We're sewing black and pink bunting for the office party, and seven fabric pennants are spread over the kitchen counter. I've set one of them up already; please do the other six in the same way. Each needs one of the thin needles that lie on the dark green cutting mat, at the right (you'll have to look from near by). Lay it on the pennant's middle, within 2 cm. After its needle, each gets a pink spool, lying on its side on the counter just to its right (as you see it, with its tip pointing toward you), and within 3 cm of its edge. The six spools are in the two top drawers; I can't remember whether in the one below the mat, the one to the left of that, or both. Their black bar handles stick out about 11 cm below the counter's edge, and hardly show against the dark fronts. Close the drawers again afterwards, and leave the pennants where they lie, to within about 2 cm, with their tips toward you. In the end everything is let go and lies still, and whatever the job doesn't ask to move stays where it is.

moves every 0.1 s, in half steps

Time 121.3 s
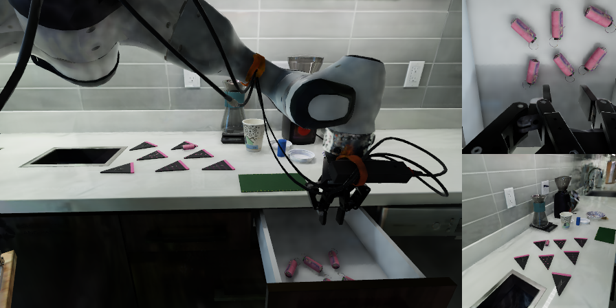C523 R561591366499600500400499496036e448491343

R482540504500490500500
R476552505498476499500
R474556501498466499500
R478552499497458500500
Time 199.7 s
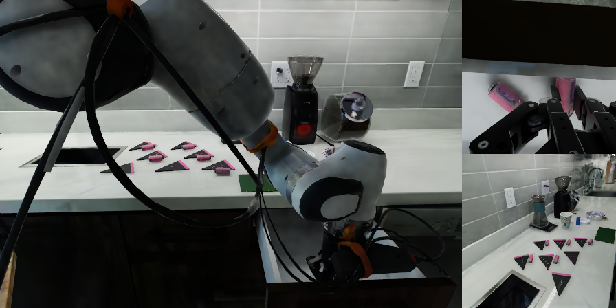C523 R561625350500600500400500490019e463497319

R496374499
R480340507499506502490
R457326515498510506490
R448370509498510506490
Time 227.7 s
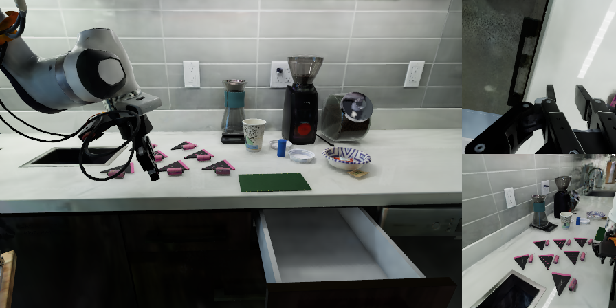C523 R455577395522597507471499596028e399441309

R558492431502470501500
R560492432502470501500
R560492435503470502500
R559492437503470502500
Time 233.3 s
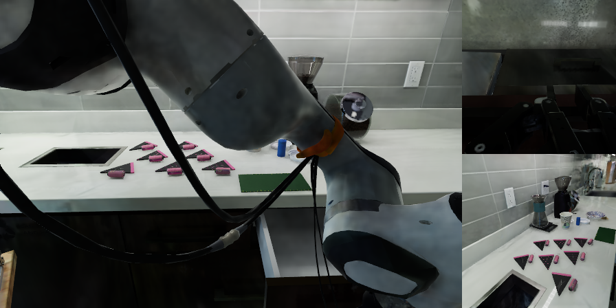C523 R564622323497596528400498496028e465496310

R503486634507500498500
R503486641507500498500
R503486641507500498500
R503486637507500498500
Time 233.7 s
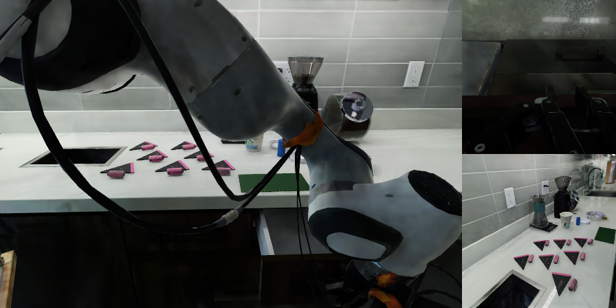C523 R563622340498596528400499496028e464497317

R504486632506500499500
R503486627
R505486625
R503486624
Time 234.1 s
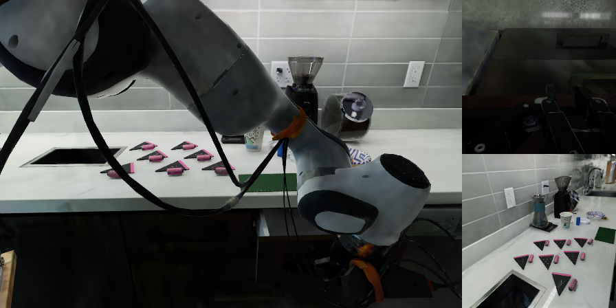C523 R562622354497596528400498496028e463499322

R505486625
R504486622507500498500
R505486601507500498500
R505486591507500498500
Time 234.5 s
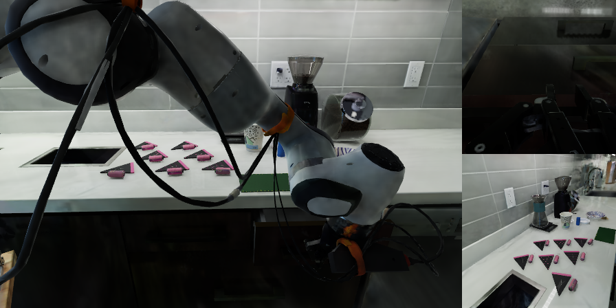C523 R562622367498596529400499496028e462501327

R505486581
R506486576
R505486571
R505486561
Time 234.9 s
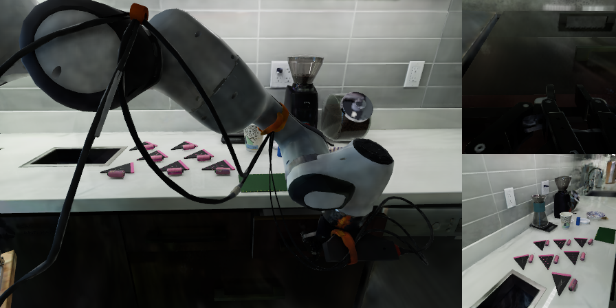C523 R562623373498596529400499496028e461503329

R504486558
R504484555
R502484554
R502484554
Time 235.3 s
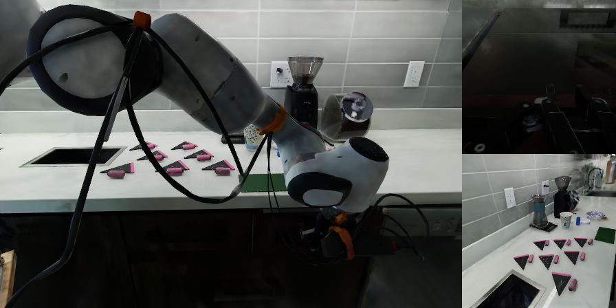C523 R562623376498596529400499497028e461505330

R501484556
R501484556
R500484554
R499482549
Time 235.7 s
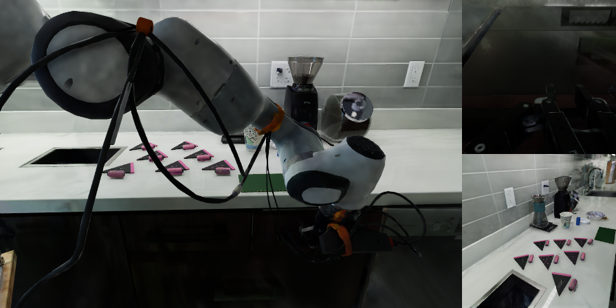C523 R563623378499596529400500497028e461506330

R498482543
R499482539
R498482536
R498482536
R498482536
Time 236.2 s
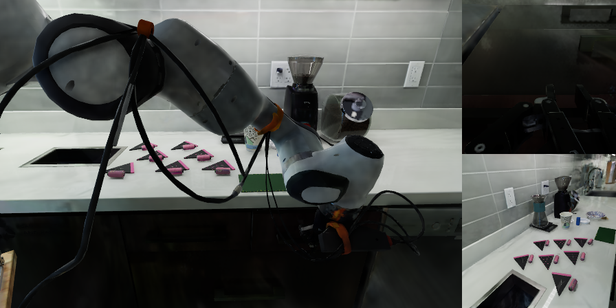C523 R563623379499596529400500497028e461506331

R499482534
R499484529
R499488519
R497494510
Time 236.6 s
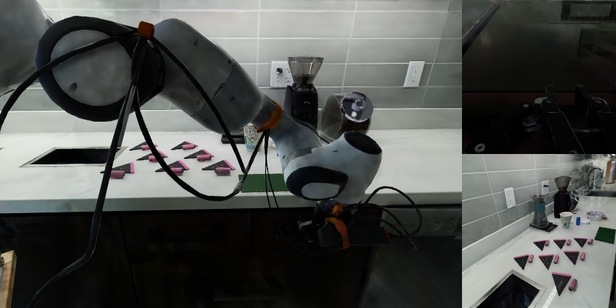C523 R563622382499595530400500496028e461507331

R499494512
R499494512
R499494512
R499494512
R499494512
R499494512
R499494512
R499494512
R499494512
R500490487502500501540
R501486461502500501540
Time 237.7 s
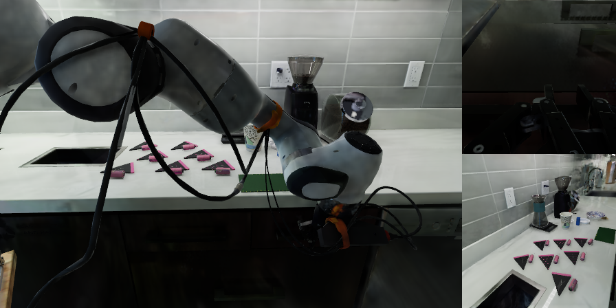C523 R563621382499595530400500496036e461506331

R500460443502500501540
R499436424502500501540
R492406417500498503539
R482386417500496503531
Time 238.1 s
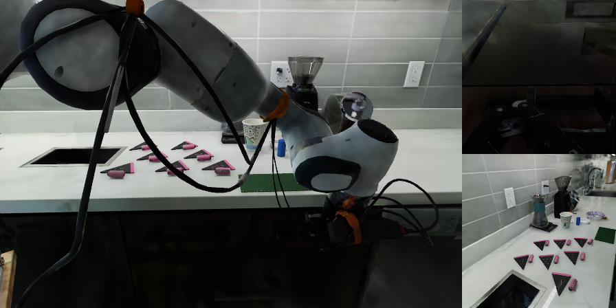C523 R567612378500595532400501499070e461502328

R472414430498494503522
R467452441495494504514
R464490448495494504505
R466514452493494502500
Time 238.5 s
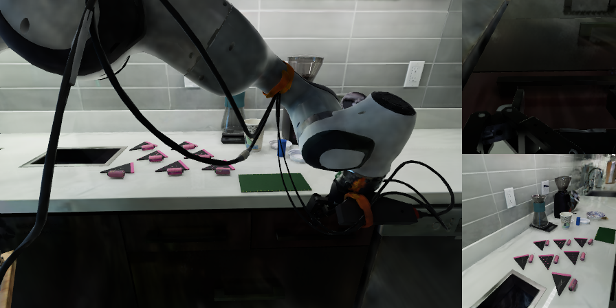C523 R567601375500594533400500499088e459493326

R469520455493494502500
R473516455494494501500
R478512459494496501500
R479514465
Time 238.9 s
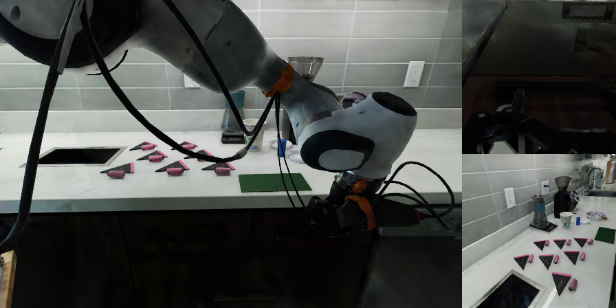C523 R566601372499595532400501496088e459492326

R479518475
R482522484
R488520493
R494512498
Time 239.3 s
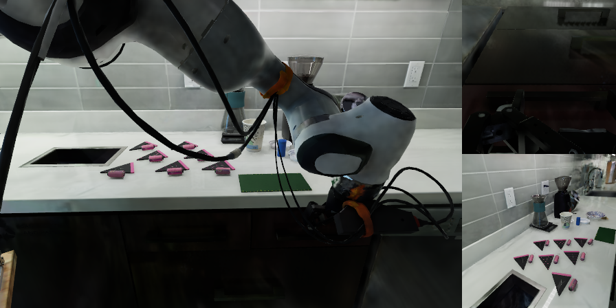C523 R563603369498595531400499496088e458490325

R500504503
R504500505
R504498505
R504498505
R504498505
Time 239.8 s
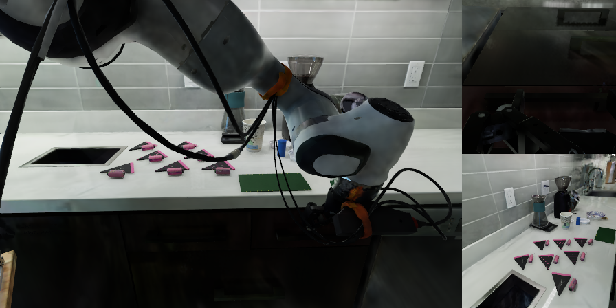C523 R562603369498595531400499496088e458490325

R505500504
R503500502
R504500501
R504500501
